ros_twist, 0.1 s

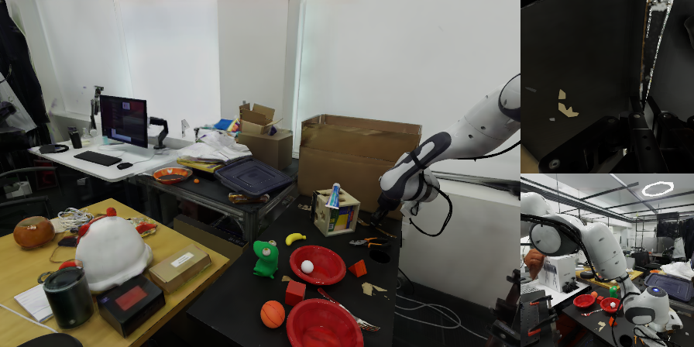R 621 -363 28, 25 0 -97, -1 100 0, 9. Camera 252 594 610, 70 -61 -37, -65 -76 2

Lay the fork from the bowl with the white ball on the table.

twist: {linear: {x: 0.000, y: 0.000, z: 0.000}, angular: {x: -0.04, y: -0.04, z: -0.01}}
gripper: {position: 0.000}
